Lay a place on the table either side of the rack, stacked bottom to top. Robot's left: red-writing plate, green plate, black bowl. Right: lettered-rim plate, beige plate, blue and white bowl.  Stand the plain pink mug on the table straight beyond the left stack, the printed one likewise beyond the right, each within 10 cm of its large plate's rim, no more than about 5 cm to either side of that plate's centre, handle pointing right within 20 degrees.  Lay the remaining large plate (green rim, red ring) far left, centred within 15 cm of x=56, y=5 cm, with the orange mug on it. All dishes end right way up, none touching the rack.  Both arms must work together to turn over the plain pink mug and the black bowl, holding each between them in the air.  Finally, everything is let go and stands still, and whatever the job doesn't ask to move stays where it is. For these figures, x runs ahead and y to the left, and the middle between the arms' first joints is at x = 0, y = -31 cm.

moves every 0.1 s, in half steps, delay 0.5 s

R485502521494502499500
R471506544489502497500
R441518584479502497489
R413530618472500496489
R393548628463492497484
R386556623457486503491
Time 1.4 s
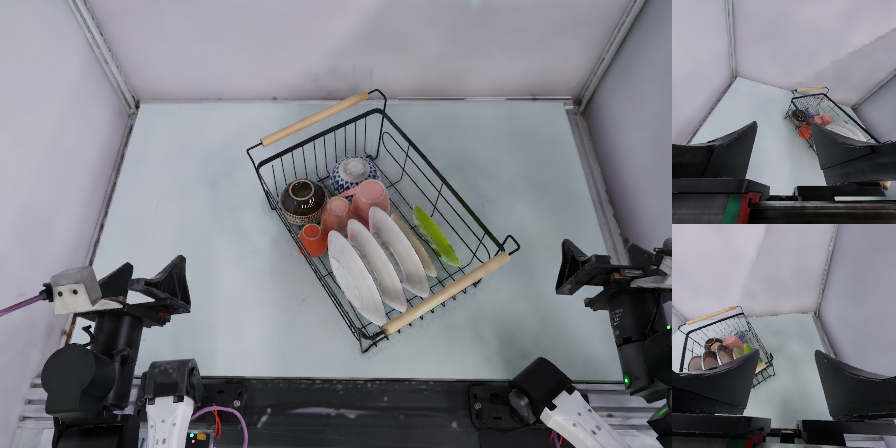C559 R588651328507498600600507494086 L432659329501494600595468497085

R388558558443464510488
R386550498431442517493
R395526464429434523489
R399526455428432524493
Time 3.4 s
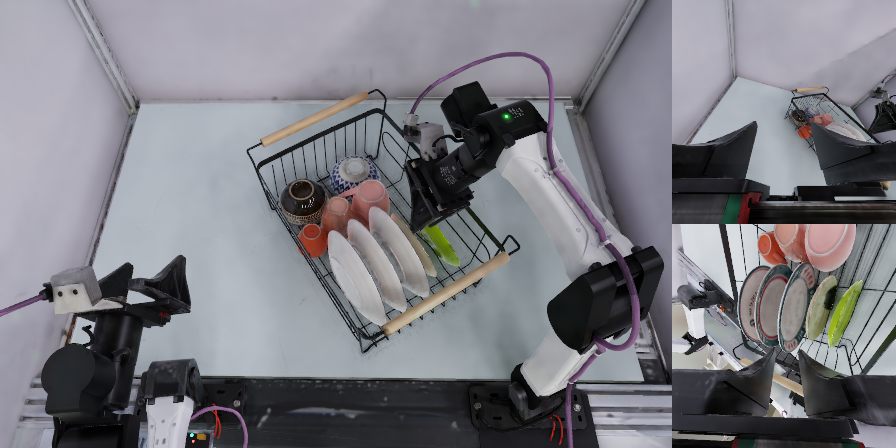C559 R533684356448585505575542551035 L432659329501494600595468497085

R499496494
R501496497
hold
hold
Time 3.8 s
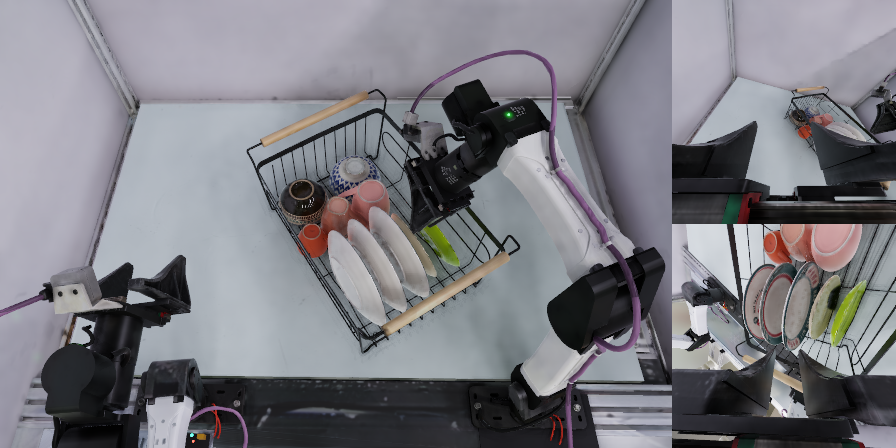C559 R532682355447584504573544552035 L432659329501494600595468497085

hold
R483514511506502501500
R467530518509504504500
R456550516508504505500
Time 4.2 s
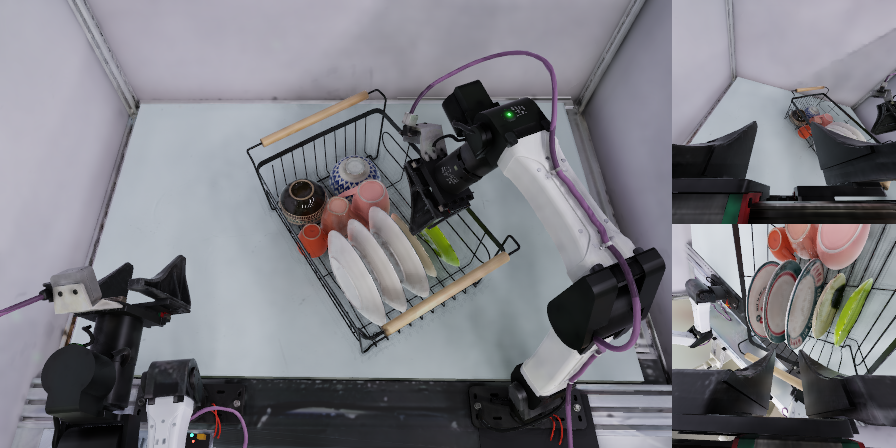C559 R532682354446584502572545552035 L432659329501494600595468497085

R451564509504504502500
R461560505
R470552505503506501500
R480540503502506499500
R489532502501506497500
R493522504501506497500
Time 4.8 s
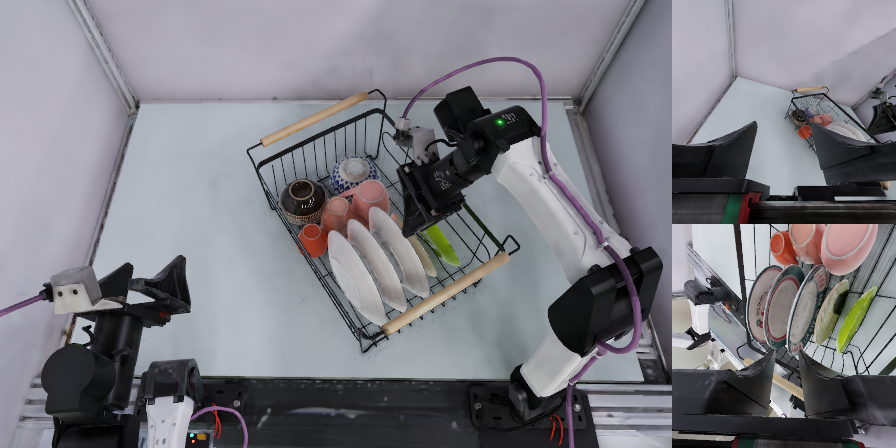C559 R527687354445583502571546554035 L432659329501494600595468497085

R497518502501506497500
R499514503501506497500
R499514503501504497500
R501512502501504497500
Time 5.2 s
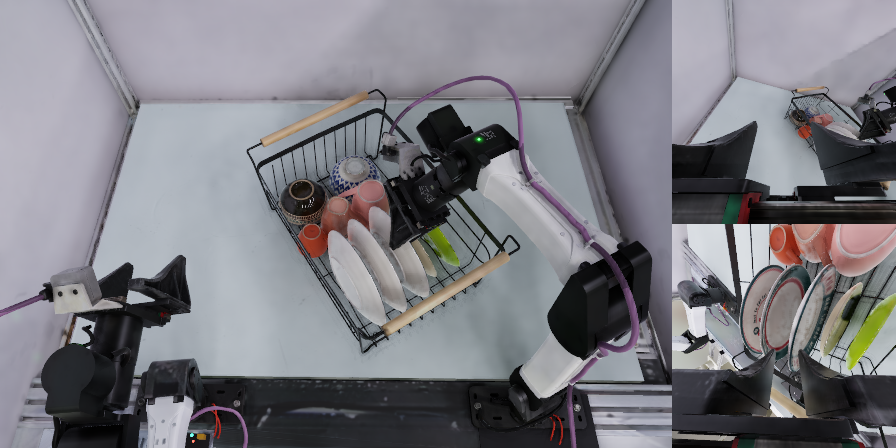C559 R524693354444583501570547553035 L432659329501494600595468497085

R501512502502504496500
R500512500
R501508502
R499502503
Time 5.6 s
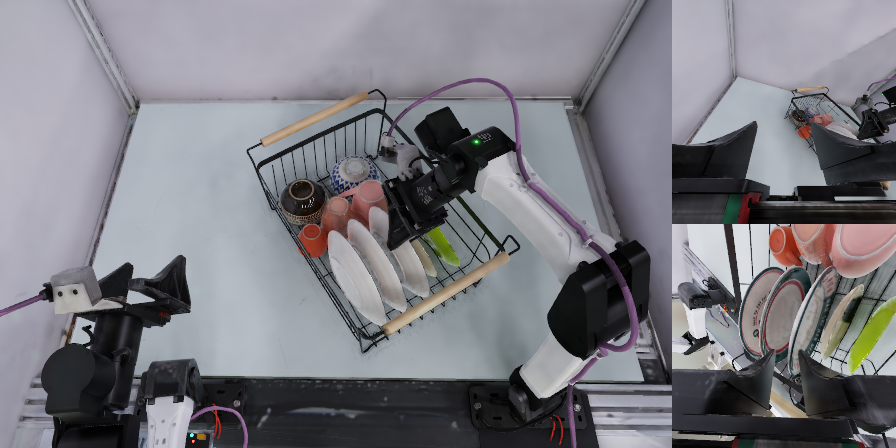C559 R523693354444583501571547553035 L432659329501494600595468497085

R500500504
hold
hold
hold
